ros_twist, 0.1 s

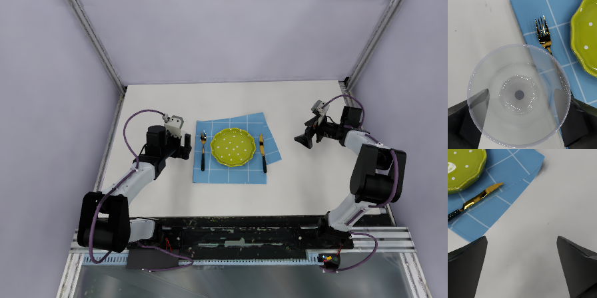R 405 -268 111, 54 75 -39, 81 -59 -2, 88. L 349 228 106, 78 -28 -56, -33 -94 1, 79. Camera -162 26 955, 50 3 -87, 0 -100 -3

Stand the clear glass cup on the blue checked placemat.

right_twist: {linear: {x: 0.000, y: 0.000, z: 0.000}, angular: {x: 0.00, y: 0.00, z: 0.00}}
right_gripper: {position: 0.089}
left_twist: {linear: {x: 0.057, y: -0.135, z: 0.000}, angular: {x: 0.02, y: 0.03, z: 0.01}}
left_gripper: {position: 0.038}
